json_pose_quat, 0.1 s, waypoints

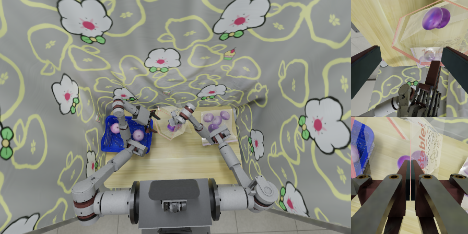R 436 -9 286, 32 10 -94, 34 -94 2, 1. L 397 88 315, -14 -52 -85, 98 -21 -3, 77. Camera 63 -7 1347, 35 -1 -94, -3 -100 0
{"right": {"position": [0.436, -0.009, 0.286], "rotation": [0.022, -0.970, -0.171, -0.170], "gripper": 0.001}, "left": {"position": [0.397, 0.088, 0.315], "rotation": [0.162, 0.744, 0.608, -0.226], "gripper": 0.077}}

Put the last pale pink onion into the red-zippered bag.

{"right": {"position": [0.437, -0.008, 0.288], "rotation": [0.026, -0.969, -0.169, -0.176], "gripper": 0.000}, "left": {"position": [0.424, 0.103, 0.293], "rotation": [0.174, 0.748, 0.605, -0.213], "gripper": 0.078}}
